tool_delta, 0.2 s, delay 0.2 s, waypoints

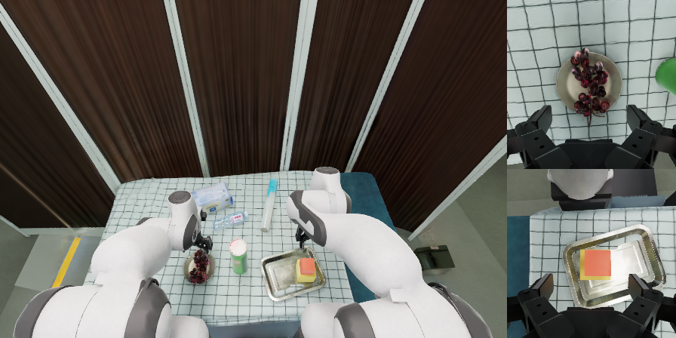R 223 921 407, 0 94 -34, -100 0 1, 85. L -235 995 425, -1 99 -11, 100 0 -9, 85. Camera 1139, 0 76 65, 100 0 0

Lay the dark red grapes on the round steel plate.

R501500500500500501501 L494502506501500500501
